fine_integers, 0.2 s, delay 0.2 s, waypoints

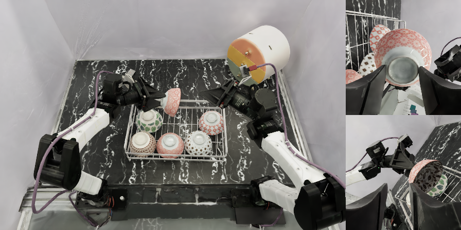R 288 -89 324, 60 79 10, 57 -33 -75, 35. L 333 72 224, 47 -83 -31, 6 -32 95, 50. Camera -194 8 960, 52 2 -85, 0 -100 -2
28768,-8871,32372,-15690,-550,-10927,3508,33332,7236,22362,18640,3865,4234,4966

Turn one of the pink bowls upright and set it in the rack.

28927,-5395,32909,-15566,-976,-10570,3434,32907,7792,27601,15993,4150,4445,3571
